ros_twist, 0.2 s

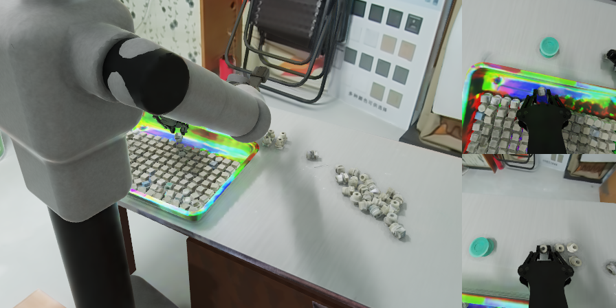R 619 61 40, 64 21 -74, 31 -95 0, 18. L 436 208 47, 46 20 -86, 40 -92 0, 26. Camera -366 -699 777, 62 55 -56, 66 -75 0

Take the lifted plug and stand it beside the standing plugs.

right_twist: {linear: {x: 0.002, y: -0.002, z: -0.020}, angular: {x: 0.00, y: 0.00, z: 0.00}}
right_gripper: {position: 0.007}
left_twist: {linear: {x: 0.000, y: 0.001, z: -0.018}, angular: {x: 0.00, y: 0.00, z: 0.00}}
left_gripper: {position: 0.024}
